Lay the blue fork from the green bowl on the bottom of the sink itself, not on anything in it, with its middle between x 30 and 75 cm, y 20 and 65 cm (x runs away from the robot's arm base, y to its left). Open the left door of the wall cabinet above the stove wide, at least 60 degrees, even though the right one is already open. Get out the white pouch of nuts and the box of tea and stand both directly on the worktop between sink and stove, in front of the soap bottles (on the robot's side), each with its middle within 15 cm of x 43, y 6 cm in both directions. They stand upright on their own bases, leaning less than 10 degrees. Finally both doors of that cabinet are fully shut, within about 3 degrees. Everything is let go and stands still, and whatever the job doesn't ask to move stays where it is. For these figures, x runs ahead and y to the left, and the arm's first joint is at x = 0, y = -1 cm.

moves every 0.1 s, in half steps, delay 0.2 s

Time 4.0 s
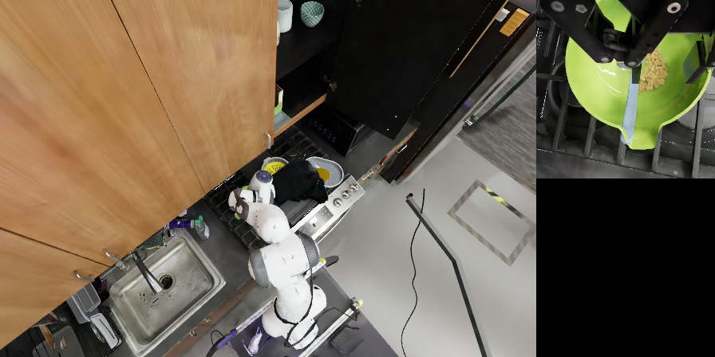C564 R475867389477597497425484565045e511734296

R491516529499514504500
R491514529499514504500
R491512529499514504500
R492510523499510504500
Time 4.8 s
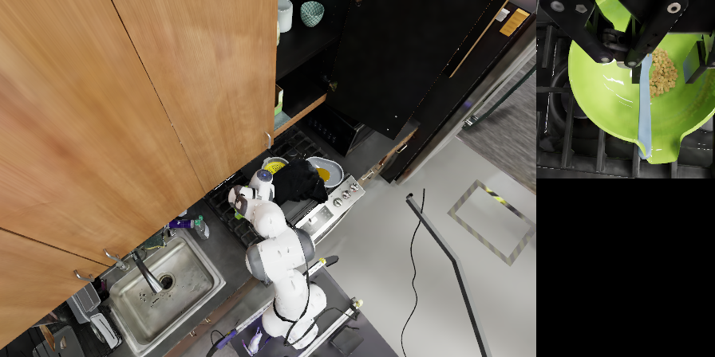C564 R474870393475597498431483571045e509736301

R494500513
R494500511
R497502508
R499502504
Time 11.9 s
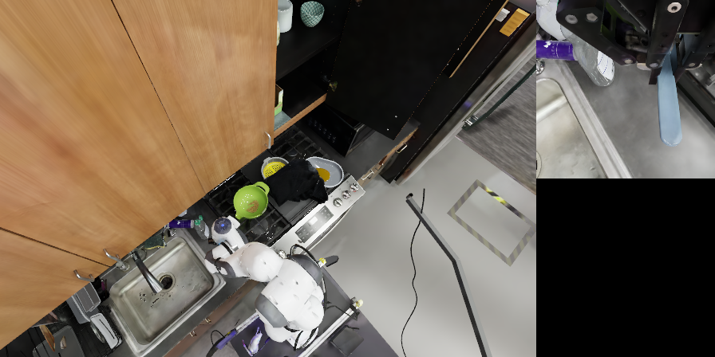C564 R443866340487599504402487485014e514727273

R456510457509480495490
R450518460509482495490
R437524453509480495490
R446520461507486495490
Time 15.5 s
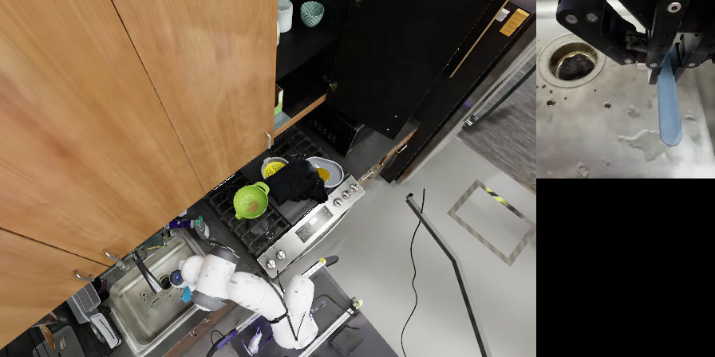C564 R390934308491599511422500438014e453776289

R469562519506502503490
R469554519506502503490
R471546520506504503490
R473538518506504501490
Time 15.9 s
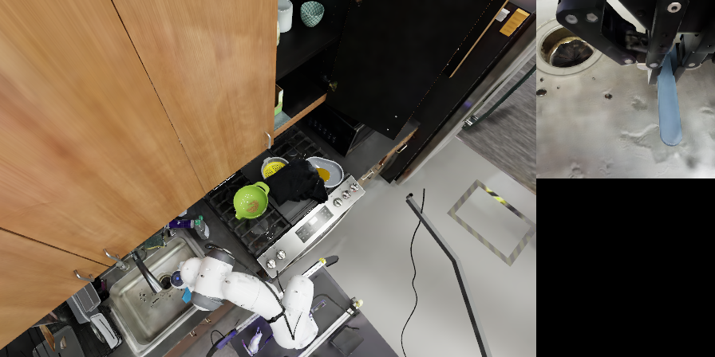C564 R388945308491599511422500437014e450786289

R475530518506504501490
R477524517506504501490
R477518515506502501490
R479516515506502501490
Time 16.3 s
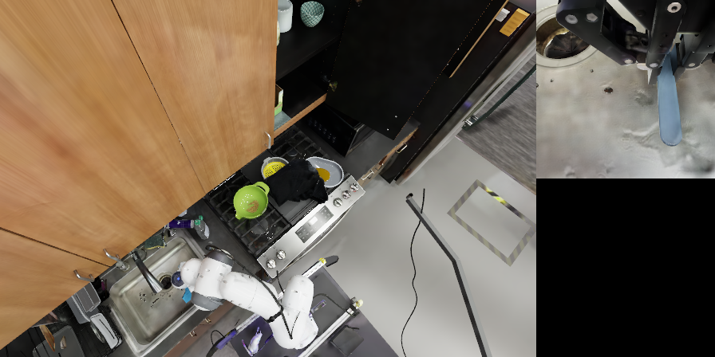C564 R386951309490599511422499437014e448792290

R479514515506502501490
R482514513506502501490
R484510514506502501490
R484504514506502501490
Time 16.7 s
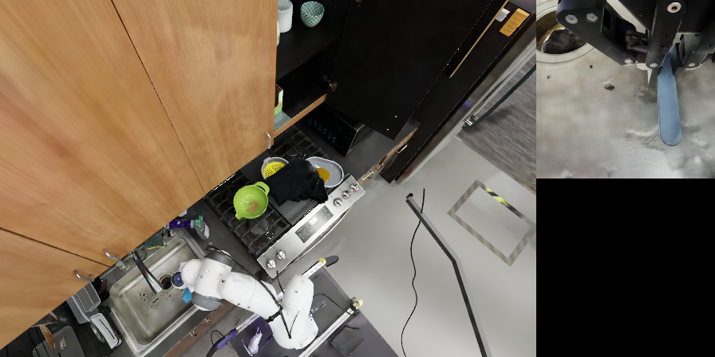C564 R385954309490599511422499437014e448796290

R486500514506502501490
R486496514506504501490
R486494514506504501490
R488494514
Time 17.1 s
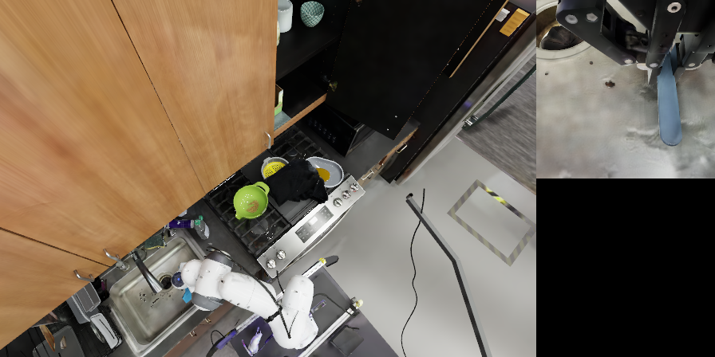C564 R385956309490599511422499437014e447797290

R490494511
R495496507
hold
hold
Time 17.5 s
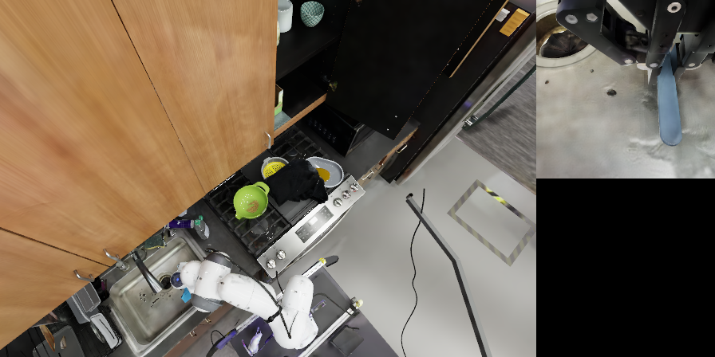C564 R383955311489599513421500438014e447798289

hold
hold
hold
hold
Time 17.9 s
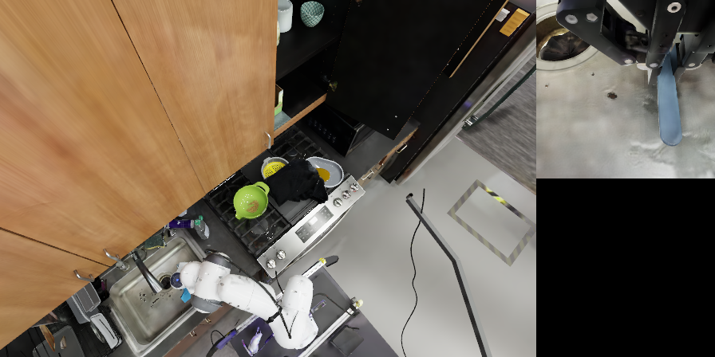C564 R383955311489598514421500439014e447798288

hold
R502500500498498498526
R502500500498498498526
R500500498498498500525
R498500498498498500516
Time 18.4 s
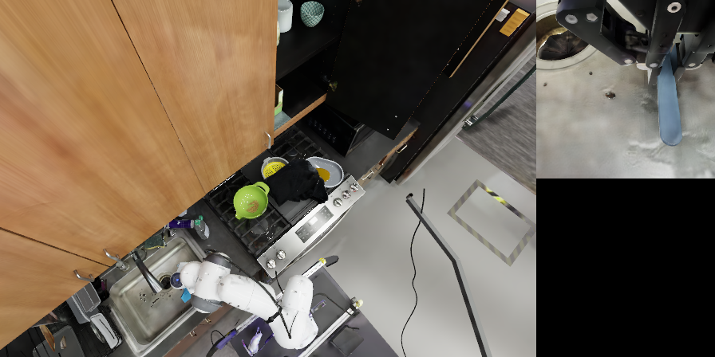C564 R383955311490598514421501439019e447798288

R498500498498498500507
R500500498
hold
hold
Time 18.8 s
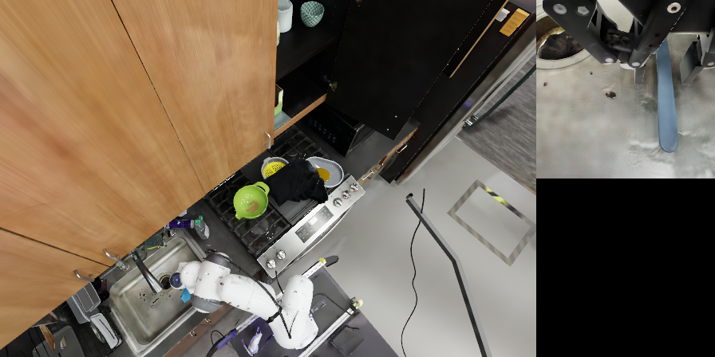C564 R383955311490599514421501439040e447798288

hold
hold
hold
hold
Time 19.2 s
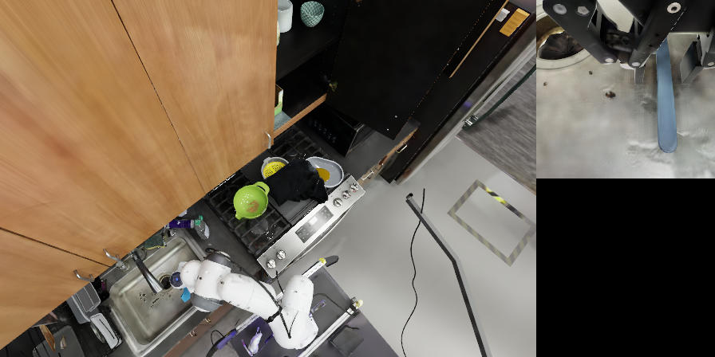C564 R383955311490599513421500438040e447798289

R505468497
R511438498
R519392495
R532352491
R543326487
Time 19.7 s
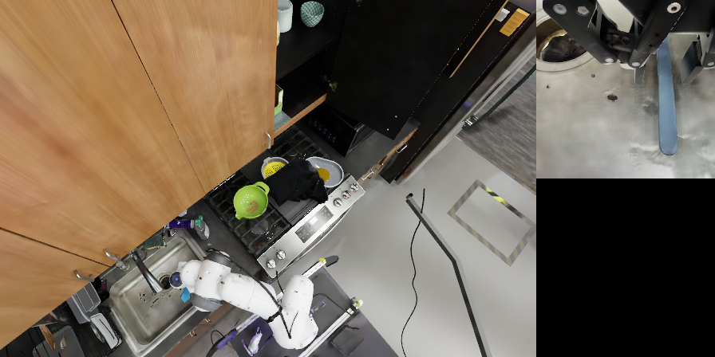C564 R382953311489599514422500438040e448795289

R545360487
R553358484
R561356484500500498500
R567342485
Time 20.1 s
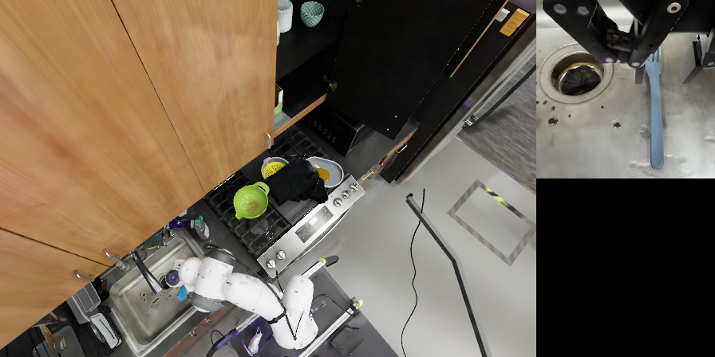C564 R383934311488598514422500438040e452778288

R575330488502496500511
R566368490502498500511
R572366491504496501508
R578366492504494503509
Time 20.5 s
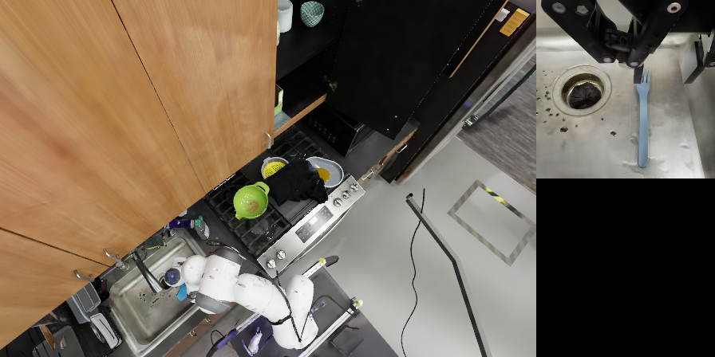C564 R387915311487598515423500437046e460762286

R584352495505490505509
R591338500507490507518
R577374498507494505510
R580372497507494505508
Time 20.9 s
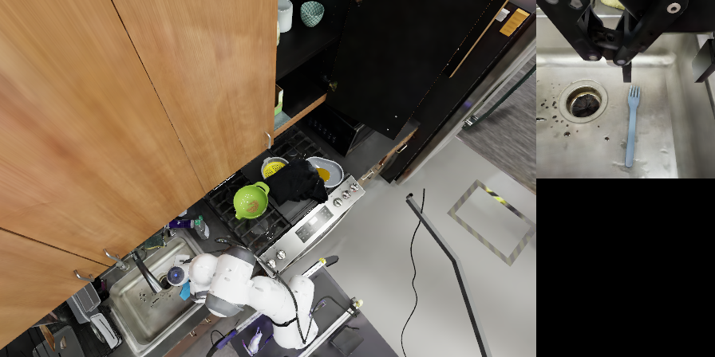C564 R394897311485597517426500433061e472747283

R583372499507492507507
R588360506509490509508
R598350520510490512512
R581386511507494509506
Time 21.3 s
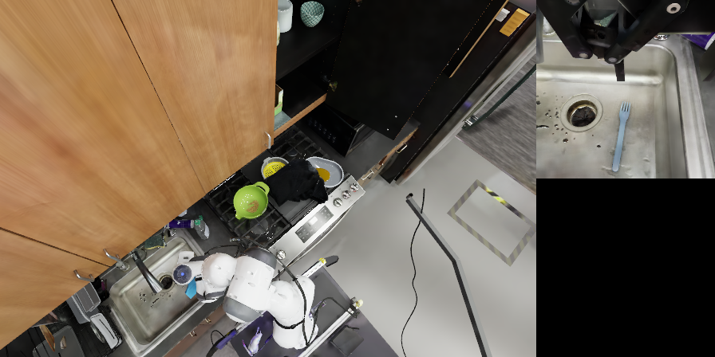C564 R402879313481596520429501429074e489736278

R585388512506494511500
R588390518508494513500
R596382534509492518500
R607378552511492522506
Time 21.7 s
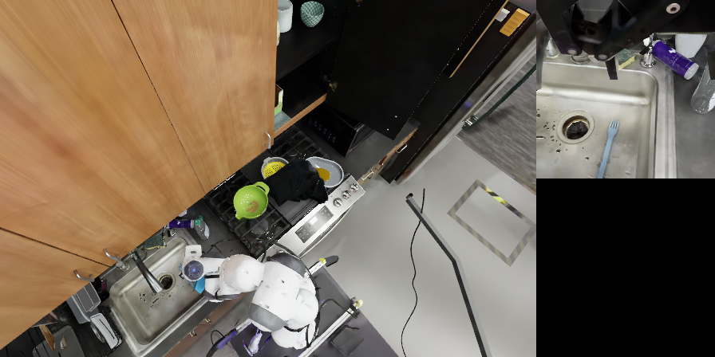C564 R411861318475594525433502425083e509728272

R612378559510492524506
R614384561510492526505
R610392562512492528500
R606398562511490530500
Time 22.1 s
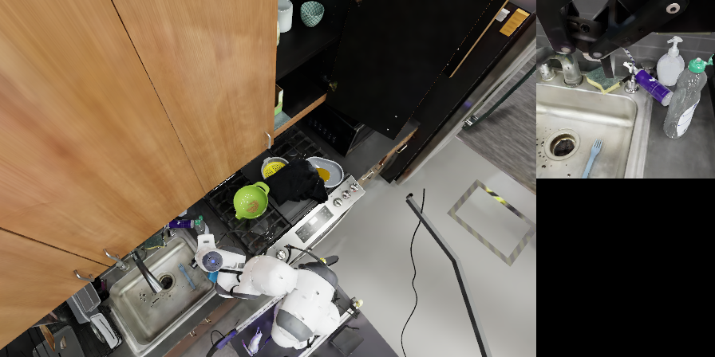C564 R424845329466589530437503422089e530726265

R601402563511490530500
R597404564511488530500
R593404564511488532500
R589406563511488530500
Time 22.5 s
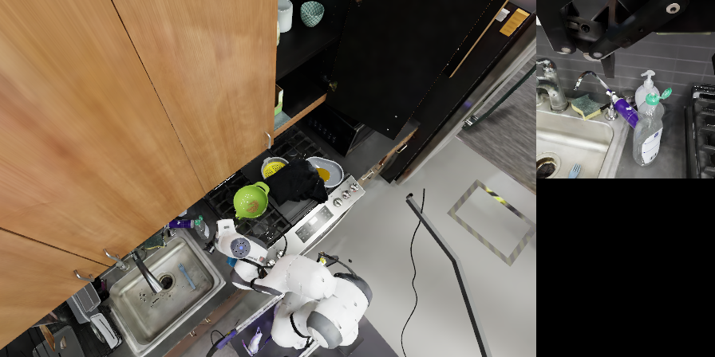C564 R439829343455582536440502420089e552731260

R585406560511486532500
R581408562509484532500e646612501
R576406567509482532500e638620514
R569404572509482532500
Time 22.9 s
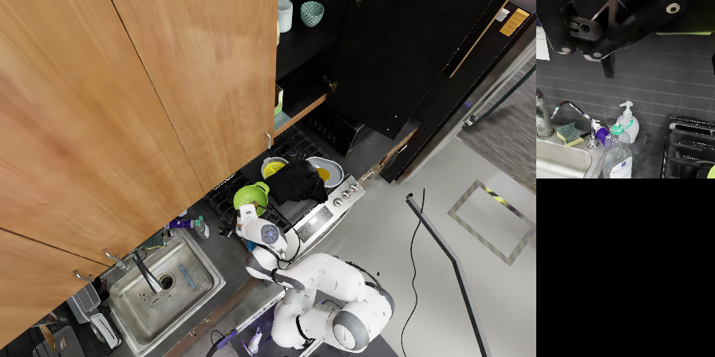C564 R455815357445573540443503418089e571741256

R565404575509480532500
R560406579507480532500
R560408583507478532500
R557410586507476534500
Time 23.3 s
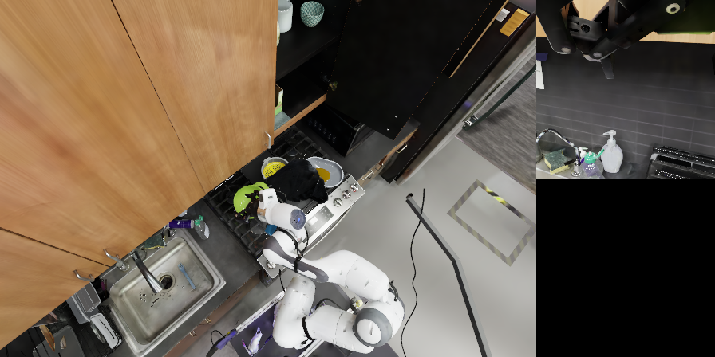C564 R470801371434562542448503415089e586756256

R554410590504476535500
R550412593504474537500
R547414597504472537500
R547416601504472535500
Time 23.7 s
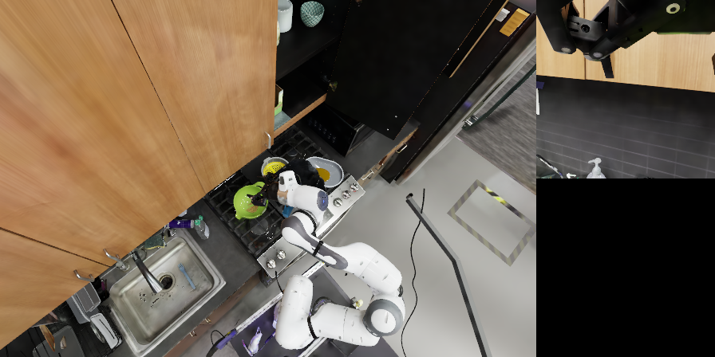C564 R484788385425552541454503411089e596770262

R546418605504472535500
R535428597503474533500
R524438587501474531500
R516448579500476526500
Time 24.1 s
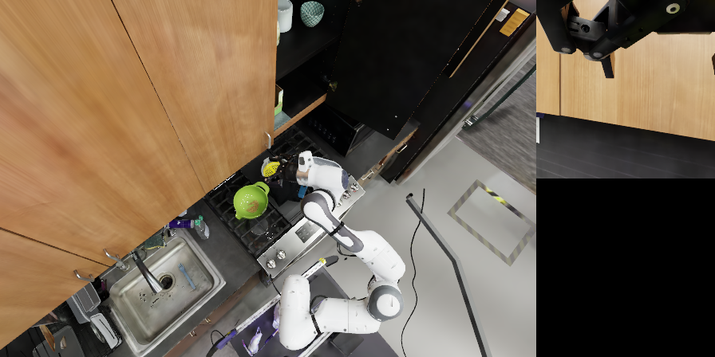C564 R496775400416539536462503408089e601782274

R503464559499480520500e481518582
R502466561499480520500e477508579
R504466563499482518500
R511460573499482518500
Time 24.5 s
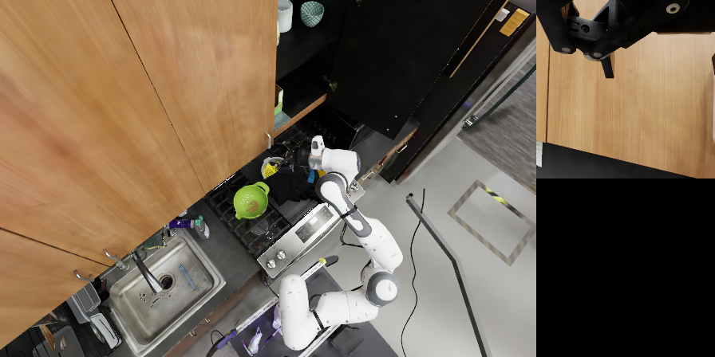C564 R503766411409530530469502405089e600789286

R504468563499484516500
R503468567499482518500
R503468567499482518500
R505466570499482520500e451490587
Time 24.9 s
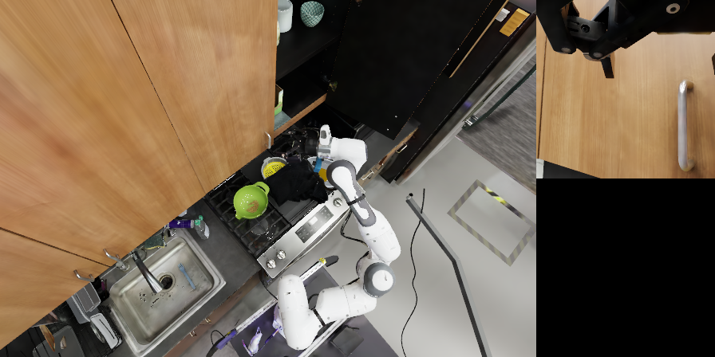C564 R509760419406524526474502404089e597789294

R500470563499484518500e451486579
R495474556500484514500
R490480549498486510500
R487482544499488508500
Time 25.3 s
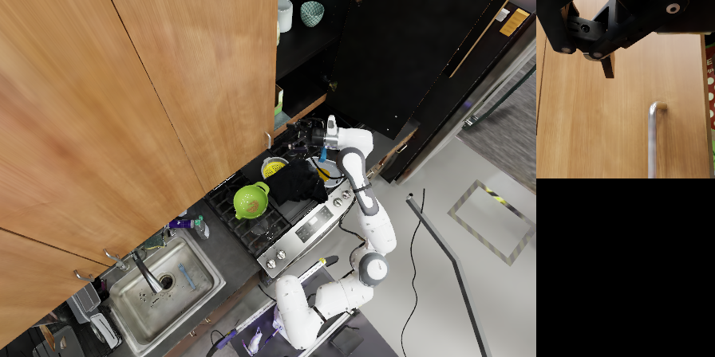C564 R515755426403516521479501402089e593790302

R481484540499490506500
R478486535497492506500
R477488531497492504500
R475488528497492504500
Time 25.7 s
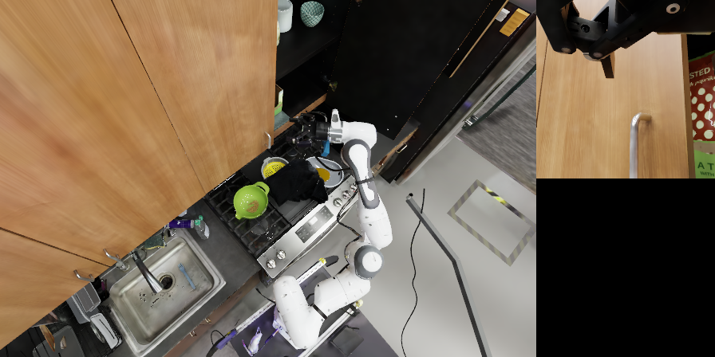C564 R518752431402512517483502401089e589790308

R475488526497492504500
R475488526497492504500
R472490522498494502500
R469492519e472472522
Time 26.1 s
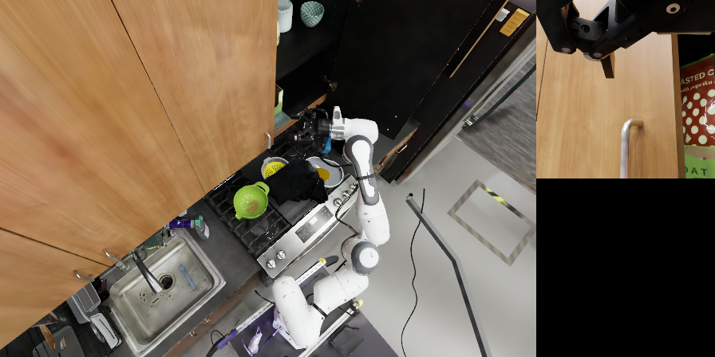C564 R519751433402510516484501401089e587790312

R465494515
R466498513
R466502513
R466504513
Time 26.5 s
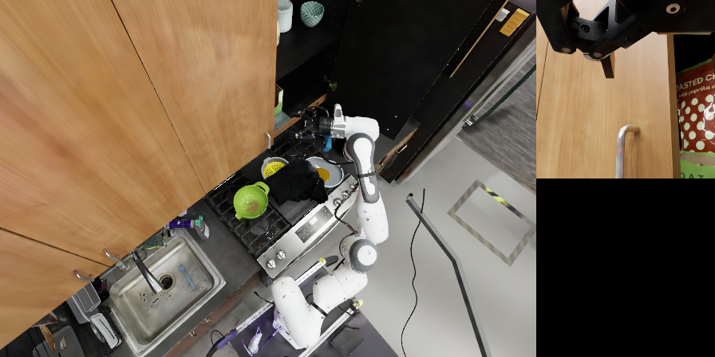C564 R520750435401508515485502401089e585789314

R468506511
R478504509
R491502507
hold
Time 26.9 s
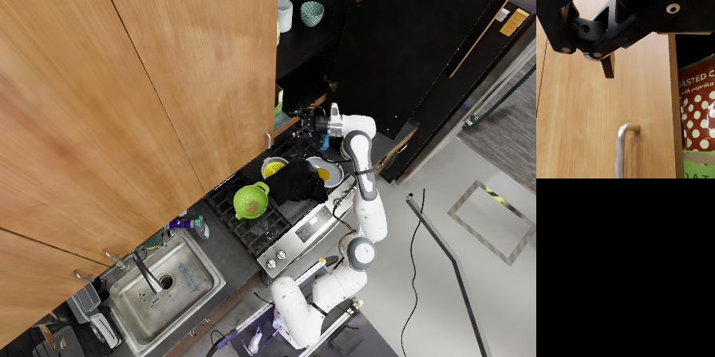C564 R516750436401509513487501401089e584787315

R506500499
R505502497
R503502496
R501504494
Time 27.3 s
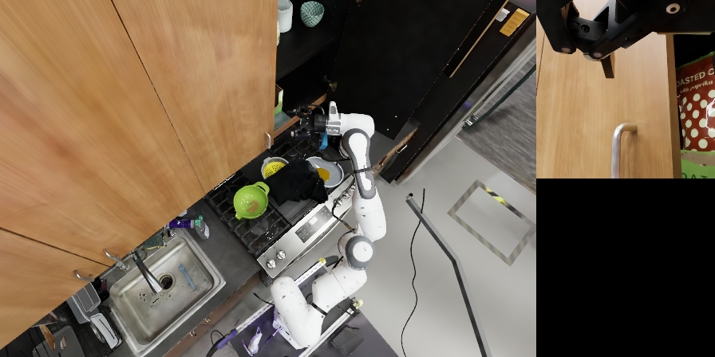C564 R516750437401510513487501401089e582786315

R501502494
R501502494
R501502494
R499502494
R499502496
R499502496
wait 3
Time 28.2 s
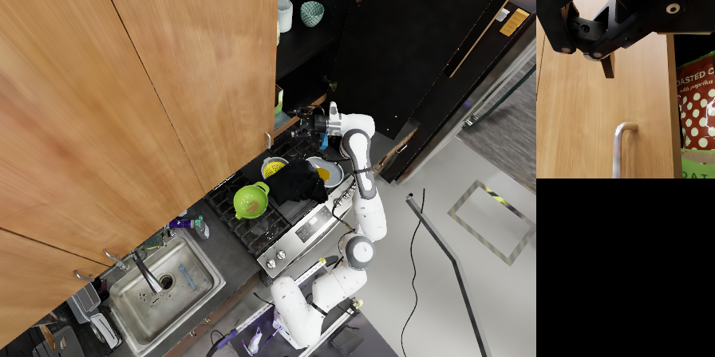C564 R516750436401510513487500401089e583786315

hold
hold
R500496500
R500496500
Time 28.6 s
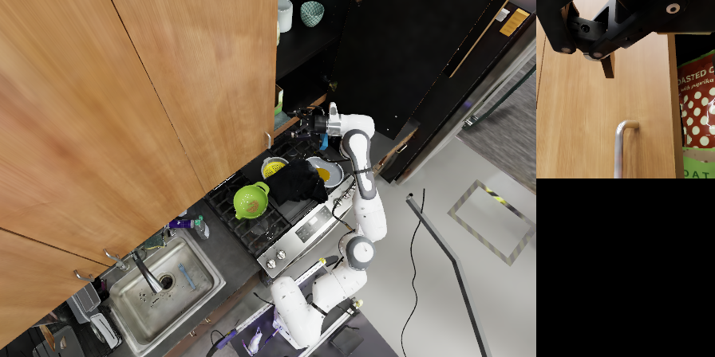C564 R516751436401510513487500401089e583786315

R500496502
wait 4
R474498510
R448498518
R423498528
R405498535
R404502531
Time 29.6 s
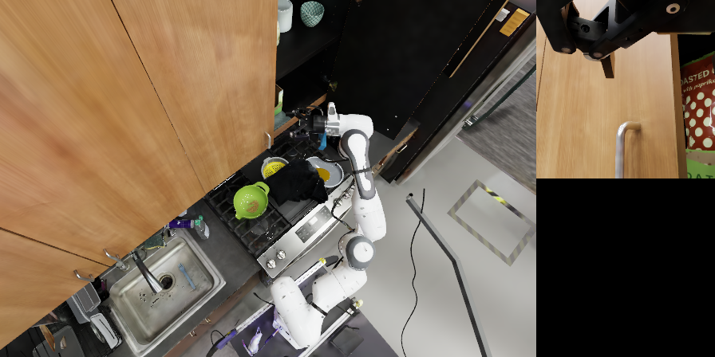C564 R513750436401509512488501401089e582786316

R409506526
R428508507
R443508489499504496500
R479510466497506493500
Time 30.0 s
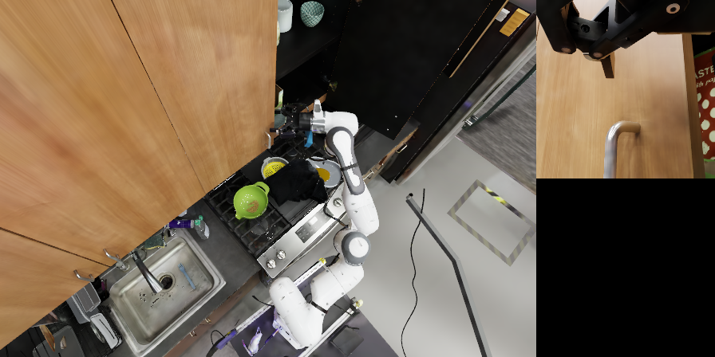C564 R499749438401507511489501401089e579787319

R510510449497506493500
R541508432497504491500
R559506422495504491500
R547504437495502493500
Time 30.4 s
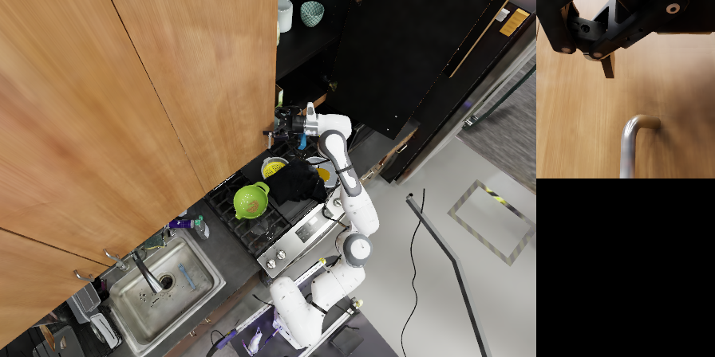C564 R494749435401508511489502401089e581786317

R541506432495500495500
R538506425495498495500
R532508426493498495500
R536506417493496495500
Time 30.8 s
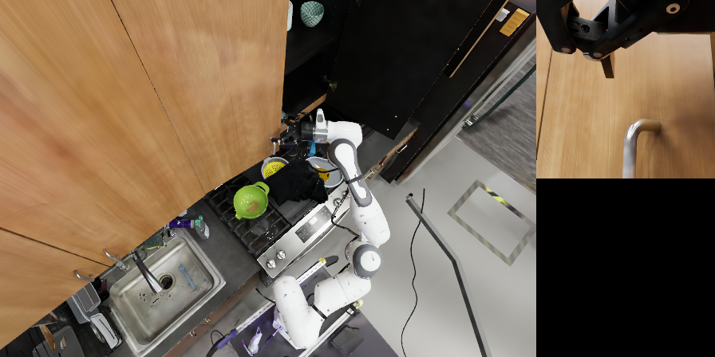C564 R503749426402511514487503401089e589786307

R537506407493496495500
R541506399493494495500
R527506421492494497500e527494433
R523504419492494497500e525492433
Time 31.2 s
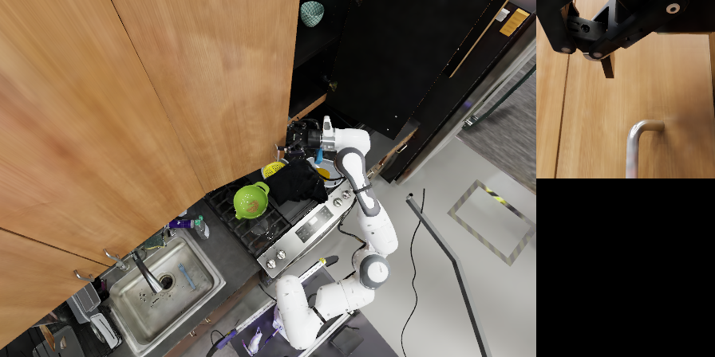C564 R509749416402513513487503401089e594787298

R522504416495494495500
R523506408495494493500
R516506424495496493500
R515504417495494493500
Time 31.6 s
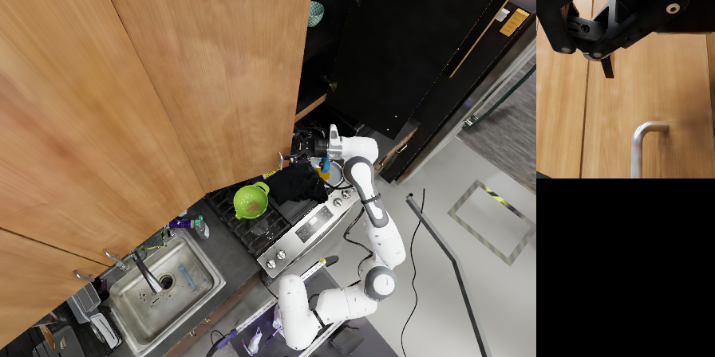C564 R514749405402514511489502401089e599787289

R514504411495494495500
R516502401495492495500e513492421
R513502419494494497500e509490435
R510504414495494495500
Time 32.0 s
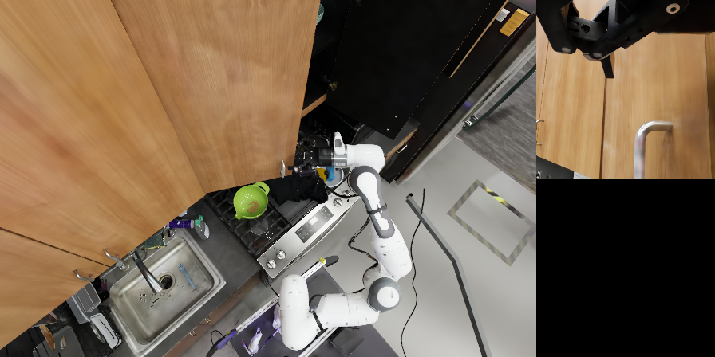C564 R517749394402517510491503400089e601787279

R506504412495494493500
R505506404495492493500
R505504422495494495500
R501504417495492495500e498490435
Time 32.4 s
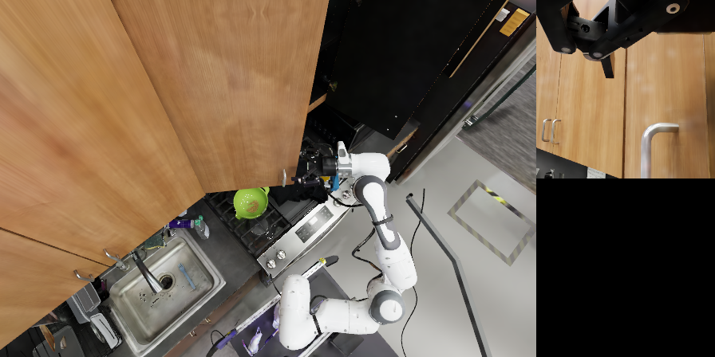C564 R519749382402519507494503400089e602787270

R500502411495492495500e497490433
R498504400495490493500
R498504423497494493500
R495504418497492493500
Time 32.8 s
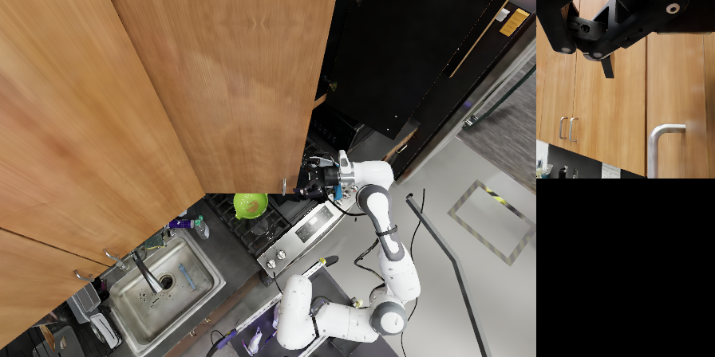C564 R519749370402520503497502400089e603787261

R491504416497492495500e490488438
R487502405495490495500e487490431
R490504421497492495500
R487504419497490493500
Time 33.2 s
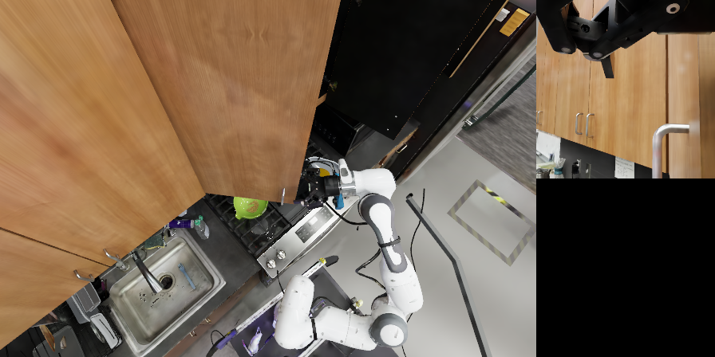C564 R519748359403523500501502400089e602786253

R481504416499490494500
R478502407499488494500e483490441
R482502426499490496500e482484448
R478502422499490494500
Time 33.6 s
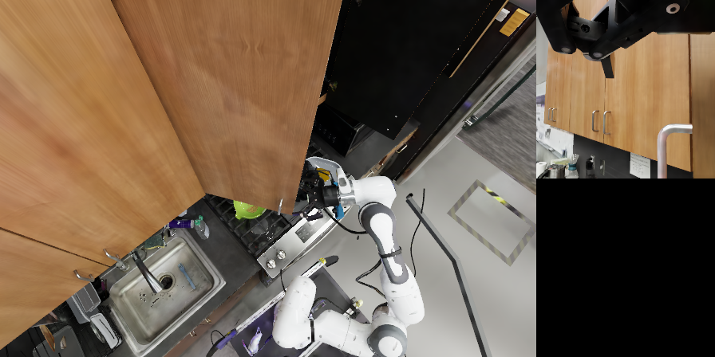C564 R516748347403525495505502400089e601786245

R474504421499488494500
R467504414499486492500
R475504431499488494500e479482456
R469502428499488494500e479482456
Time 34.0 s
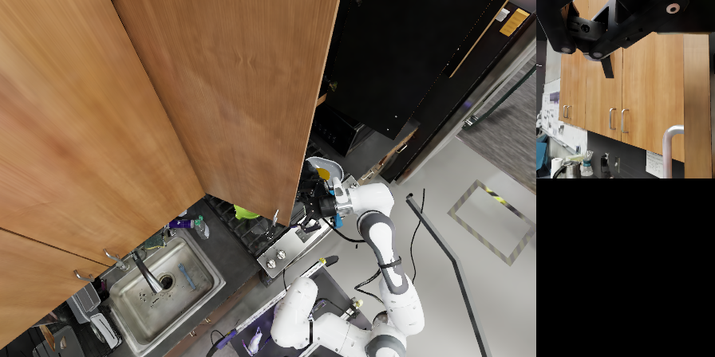C564 R513748336404527490511502401089e599785239

R465504426499488494500
R458504420499486494500
R467504438499490494500
R462502437499488494500e477478466
